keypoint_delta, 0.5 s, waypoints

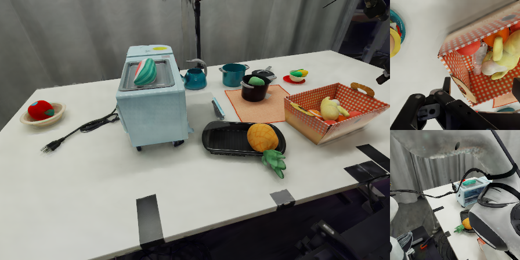R 552 260 508, -18 91 38, -98 -19 0, 79. Camera 434, -2 63 78, 100 4 0

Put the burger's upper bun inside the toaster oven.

R610537452560473515548508539
